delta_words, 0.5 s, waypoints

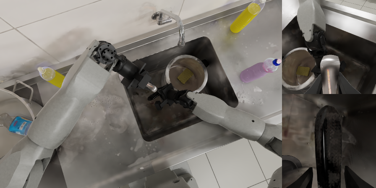R 110 1014 172, -54 79 28, -45 -55 70, 41. L 35 674 139, 69 62 -37, -58 17 -80, 20. Camera 1197, 0 99 16, 100 0 0

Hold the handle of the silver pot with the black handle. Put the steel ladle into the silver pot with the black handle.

R close 26 L right 148 down 37 away 90 tipnear 10 ccw 16 tipright 24 close 15
